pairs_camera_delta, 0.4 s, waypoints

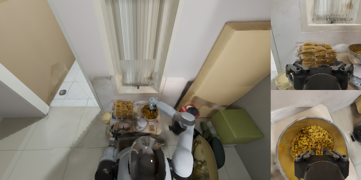R 196 273 1366, 6 53 85, 93 28 -25, 20. L -171 358 1174, 11 -54 83, 99 9 -7, 102. Camera 1312, -2 -64 -77

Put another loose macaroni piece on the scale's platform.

R: position x=+1 y=+24 z=+30 rotation rx=-1.2 ry=+0.6 rz=+0.7 grip=+2
